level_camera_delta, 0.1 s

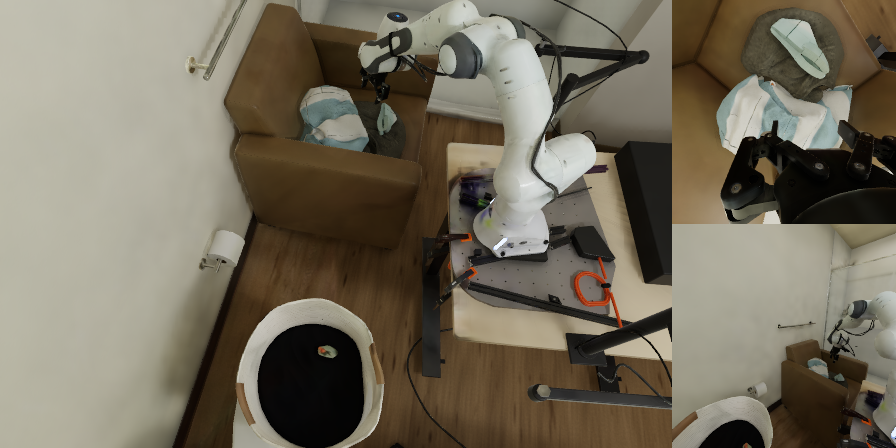R 132 1247 1194, -17 98 -1, 53 8 -84, 89. Camera 1191, 0 89 46, 100 0 0

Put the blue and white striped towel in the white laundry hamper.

R447499463504539496501
